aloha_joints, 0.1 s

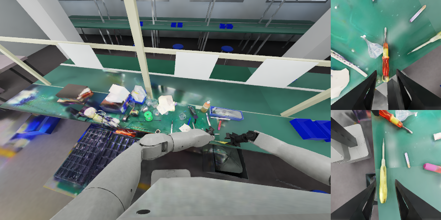R joints -8 -70 52 80 -14 3 41, 380 -484 45, 11 39 -91, 97 -25 1, 44. L joints 41 -4 -93 -60 83 42 -37, 417 -292 33, 20 -22 -95, -72 -70 1, 46. Torso joints -83. Base. Camera 157 62 891, 56 0 -83, -2 -100 -1
[0.710, -0.070, -1.624, -1.052, 1.445, 0.741, -0.649, 0.51, -0.136, -1.229, 0.905, 1.388, -0.252, 0.044, 0.715, 0.49, -0.083, 0.000, 0.000, 0.000]

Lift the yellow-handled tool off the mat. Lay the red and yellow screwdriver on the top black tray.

[0.710, -0.083, -1.631, -1.023, 1.436, 0.733, -0.629, 0.52, -0.136, -1.209, 0.910, 1.380, -0.245, 0.043, 0.712, 0.49, -0.083, 0.000, 0.000, 0.000]
